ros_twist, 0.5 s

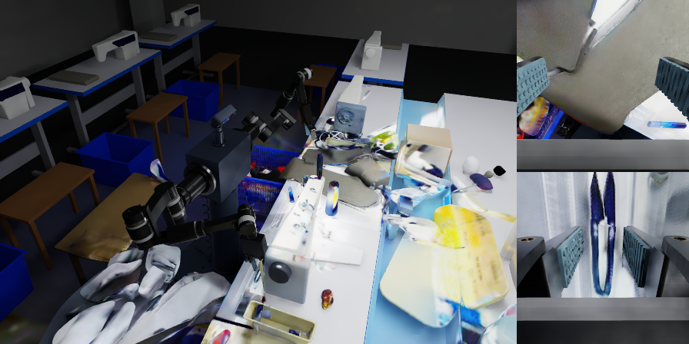R 443 -352 24, 10 15 -98, 99 12 12, 36. L 343 496 202, 30 0 -95, 62 -76 20, 84. Base. Camera 943 -1360 1285, -37 74 -56, 89 45 0

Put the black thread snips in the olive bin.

right_twist: {linear: {x: 0.000, y: 0.000, z: -0.009}, angular: {x: 0.00, y: 0.00, z: 0.00}}
right_gripper: {position: 0.036}
left_twist: {linear: {x: 0.000, y: 0.000, z: 0.000}, angular: {x: 0.00, y: 0.00, z: 0.00}}
left_gripper: {position: 0.084}
cmd_vel: {linear: {x: 0.000, y: 0.000}, angular: {z: 0.000}}
